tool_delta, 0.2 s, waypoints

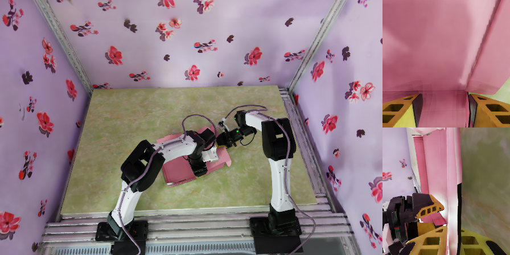R 120 933 509, -85 43 -29, 41 90 15, 2. L 41 963 408, 14 99 -5, 34 -9 -94, 45. Camera 986, 1 84 55, 100 -1 0

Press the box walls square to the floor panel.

R500500500499501500498 L502498493500499502501
